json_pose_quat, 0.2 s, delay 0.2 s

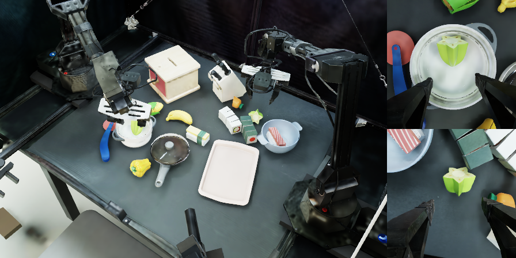R 240 -142 88, -19 -7 -98, -29 96 -1, 56. L -82 142 84, 36 17 -92, 42 -91 -1, 51. Camera -605 -449 915, 55 37 -75, 57 -82 1
{"right": {"position": [0.240, -0.142, 0.088], "rotation": [0.098, 0.144, -0.984, 0.021], "gripper": 0.056}, "left": {"position": [-0.082, 0.142, 0.084], "rotation": [0.048, -0.956, -0.209, -0.198], "gripper": 0.051}}

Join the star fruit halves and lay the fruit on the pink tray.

{"right": {"position": [0.241, -0.139, 0.083], "rotation": [0.096, 0.155, -0.983, 0.016]}, "left": {"position": [-0.082, 0.141, 0.086], "rotation": [0.045, -0.956, -0.211, -0.196], "gripper": 0.050}}
